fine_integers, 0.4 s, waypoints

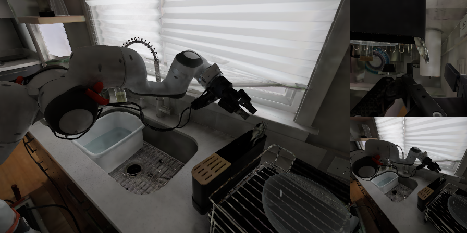R 710 -414 246, -13 -90 -41, 99 -13 -4, 45. Camera 156 -567 560, 63 57 -52, 66 -75 -2
71006,-41358,24640,16216,14545,-10851,4518

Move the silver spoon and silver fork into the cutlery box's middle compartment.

70143,-46347,22316,16237,14633,-10790,4469
